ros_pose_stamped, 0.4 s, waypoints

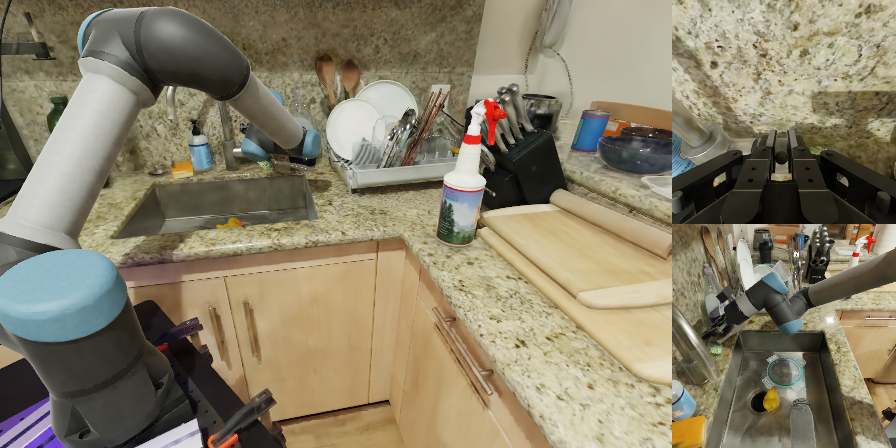R 667 578 117, 30 79 -53, 84 -48 -24, 9. Camera -1 -451 413, 63 61 -48, 69 -73 -1
pose: {position: {x: 0.6666, y: 0.5785, z: 0.1167}, orientation: {x: -0.783, y: -0.390, z: -0.355, w: 0.329}}
gripper: {position: 0.0095}

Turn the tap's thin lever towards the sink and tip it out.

pose: {position: {x: 0.6653, y: 0.5679, z: 0.1056}, orientation: {x: -0.759, y: -0.405, z: -0.345, w: 0.376}}
gripper: {position: 0.0000}
